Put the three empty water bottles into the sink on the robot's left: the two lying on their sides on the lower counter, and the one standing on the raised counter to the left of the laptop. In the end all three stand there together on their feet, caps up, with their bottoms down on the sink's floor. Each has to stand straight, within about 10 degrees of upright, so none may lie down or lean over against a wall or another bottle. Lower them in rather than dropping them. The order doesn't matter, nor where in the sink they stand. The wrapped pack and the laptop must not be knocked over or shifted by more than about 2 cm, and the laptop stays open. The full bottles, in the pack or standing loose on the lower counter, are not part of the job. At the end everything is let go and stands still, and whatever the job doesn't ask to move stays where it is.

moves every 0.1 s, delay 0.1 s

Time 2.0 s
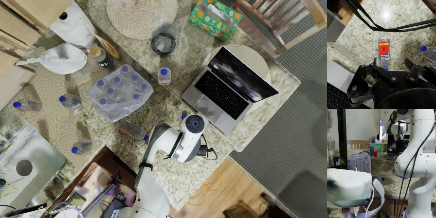C587 R527782228500598481400500503088e470675143

R506513517501495500500
R505513513501496500500
R505511509501497499500
R504511507501497499500
R504510506501497499500
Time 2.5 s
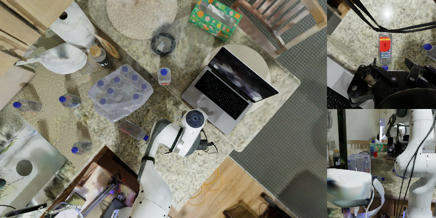C587 R528788233500598482400499499088e472679148

R504509505
R504509504
R504509504
R503508504
R503506503
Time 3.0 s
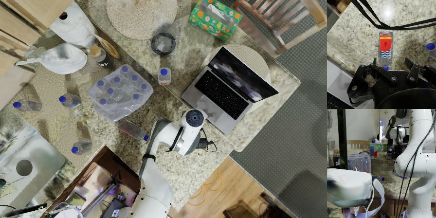C587 R528792234499598482400499498088e473680149

R503503503
R503501502
R503499502
R503499502
R503499502
R503499501
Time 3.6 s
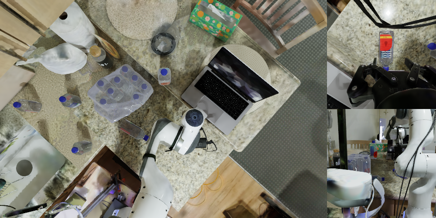C587 R528793234500598482400500497088e473681150

hold
hold
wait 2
R501511498
R501522497
R501532495
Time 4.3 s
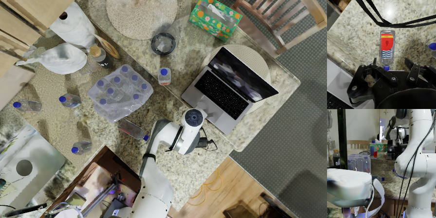C587 R529793234501598483400500496088e474681150

R500539493
R500539493
R499534493
R499527494
R499517495
